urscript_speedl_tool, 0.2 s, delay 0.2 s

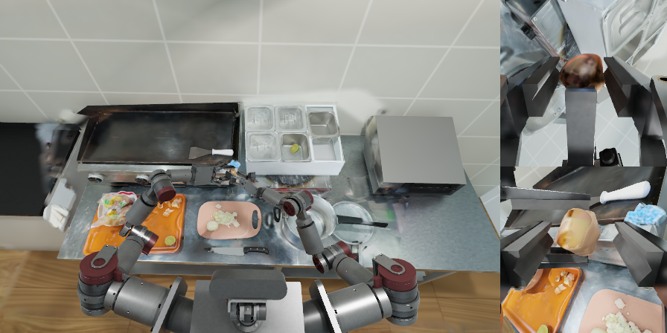R -71 1050 654, -65 37 66, 73 55 41, 55. L -82 1051 658, 72 56 40, 22 -74 63, 40. Camera 1399, 1 83 55, 100 -1 0

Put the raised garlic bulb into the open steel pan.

speedl(in_tool([-0.001, 0.002, 0.001, 0.00, 0.00, 0.00]), a=5) # right
rq_move(83) # right
speedl(in_tool([0.000, 0.000, 0.000, 0.00, 0.00, 0.00]), a=5) # left
rq_move(193) # left
